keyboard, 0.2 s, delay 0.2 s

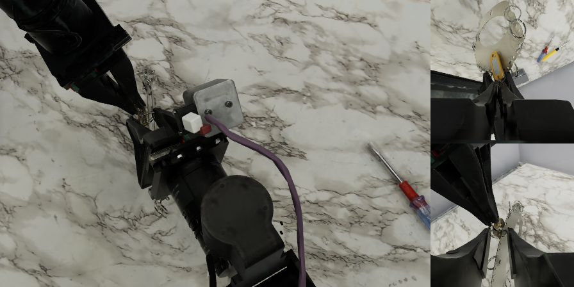R -71 572 265, -49 2 87, 85 20 48, 23. L -89 550 282, 35 93 -2, 79 -29 54, 2. Camera 755, 0 92 38, 100 0 0

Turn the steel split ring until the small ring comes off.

R> i1 l1 x11 L> x2
